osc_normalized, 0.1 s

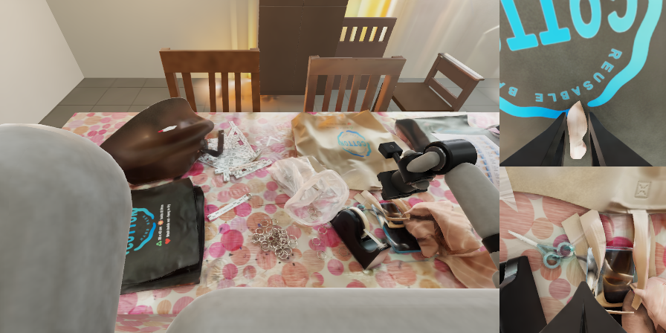R 498 -315 116, 39 -1 -92, 14 -99 8, 0. L 402 484 33, 0 -1 -100, -100 -4 0, 19. Base. Camera 64 61 657, 70 0 -71, 1 -100 0

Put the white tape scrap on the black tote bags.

[0.039, -0.055, -0.060, -0.042, 0.016, 0.024, 1.00, 0.000, -0.009, 0.007, -0.002, -0.001, -0.006, 0.20, 0.000, 0.000, 0.000]
